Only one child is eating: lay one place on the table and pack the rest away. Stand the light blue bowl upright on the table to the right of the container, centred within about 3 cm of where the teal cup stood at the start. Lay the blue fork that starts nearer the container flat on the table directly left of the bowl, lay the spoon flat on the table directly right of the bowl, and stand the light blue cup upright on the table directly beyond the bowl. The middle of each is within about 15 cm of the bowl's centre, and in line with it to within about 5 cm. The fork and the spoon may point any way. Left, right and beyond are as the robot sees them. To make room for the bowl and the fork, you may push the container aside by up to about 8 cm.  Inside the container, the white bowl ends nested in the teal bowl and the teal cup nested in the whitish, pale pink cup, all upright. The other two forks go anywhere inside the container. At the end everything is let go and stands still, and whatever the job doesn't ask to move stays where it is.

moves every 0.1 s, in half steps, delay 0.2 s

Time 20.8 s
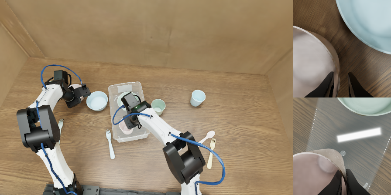C561 R487711332482597518588508547010 L409720366505597523552518416016

R504462498503500503500 L500498506502498501490
R507432495 L499498504
R508400497505500504500 L500496506
R514372515513506509500 L498470511504500501500
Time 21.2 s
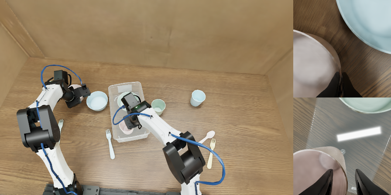C561 R489711330484598514588507547030 L409720366504597523552518416004

R522360527518510513500 L498442517507500501496
R571402541515514510500 L499400513507500501496
R621448556512520508500 L499370510507498501496
R653478565509520505505 L518342507510498501496
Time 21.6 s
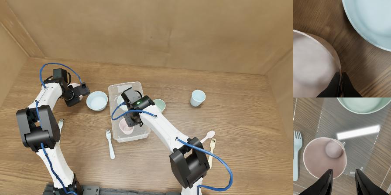C561 R491696332482597518589508545030 L408716367504598522552517416004

R656492562509516505505 L535322509514496502496
R642492565512510505500 L585346497514496502496
R632488568515508508500 L628376487514496502496
R598508543510504506500 L658420471507494501496
